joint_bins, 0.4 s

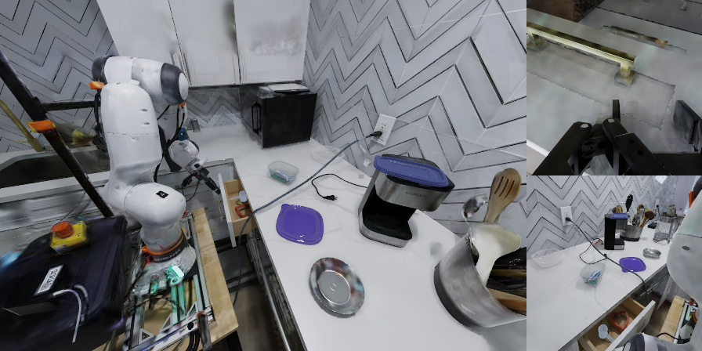R joints 41 15 27 -143 -55 122 114, 242 302 -111, 45 -46 -77, 12 88 -46, 54. Camera 157 -478 515, 35 74 -57, 90 -44 -2

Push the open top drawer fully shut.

126 130 115 127 89 133 146 157
